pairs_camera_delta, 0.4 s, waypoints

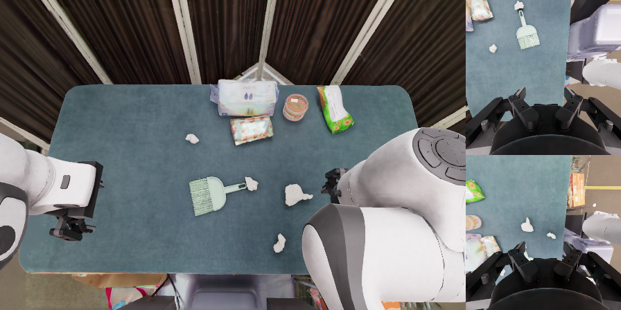R 210 125 547, -1 38 92, 0 92 -38, 85. L -300 112 545, 3 38 92, 0 92 -38, 85. Camera 850, 0 -37 -93

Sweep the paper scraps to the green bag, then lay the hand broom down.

R: position x=-70 y=-9 z=+91 rotation rx=-2.3 ry=-14.6 rz=+0.7 | L: position x=-60 y=-3 z=-9 rotation rx=+0.4 ry=+16.1 rz=-6.8
